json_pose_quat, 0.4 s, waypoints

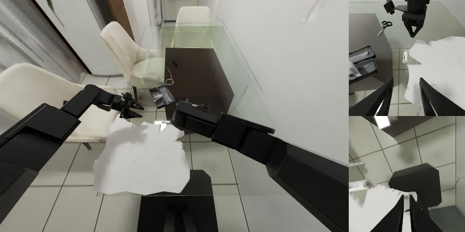R 492 -17 47, 2 0 -100, -29 -96 -1, 9. L 527 203 122, -3 -84 -54, -100 4 0, 44. Base. Camera 220 25 609, 51 0 -86, 1 -100 0
{"right": {"position": [0.492, -0.017, 0.047], "rotation": [0.002, -0.989, 0.148, -0.010], "gripper": 0.009}, "left": {"position": [0.527, 0.203, 0.122], "rotation": [0.345, 0.610, -0.632, 0.331], "gripper": 0.044}, "base": [0.000, 0.000, 0.000]}

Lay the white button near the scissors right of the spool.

{"right": {"position": [0.493, -0.018, 0.031], "rotation": [0.001, -0.989, 0.151, -0.009], "gripper": 0.006}, "left": {"position": [0.527, 0.203, 0.123]}}
